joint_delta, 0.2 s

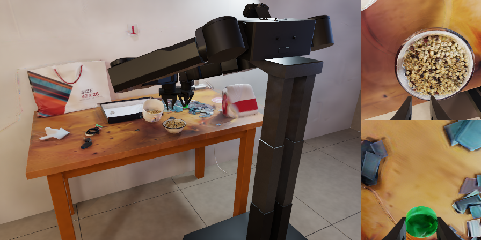R joints -66 -5 90 -48 -76 -21 72, 519 81 76, 3 3 -100, 57 -82 -1, 27. L joints 57 -49 -82 110 71 41 -74, 386 227 124, 7 -3 -100, -33 -94 0, 16. Camera -758 692 598, 83 -38 -40, -41 -91 0

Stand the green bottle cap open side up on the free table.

R517480502551499503484498 L500500500500500500500501
